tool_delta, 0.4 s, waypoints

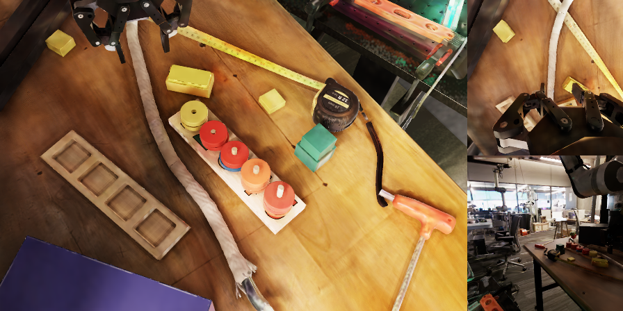R -118 467 398, -4 100 1, 95 3 31, 52. Camera 537, 1 89 45, 100 -1 0

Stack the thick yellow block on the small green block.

R576414512497496439501
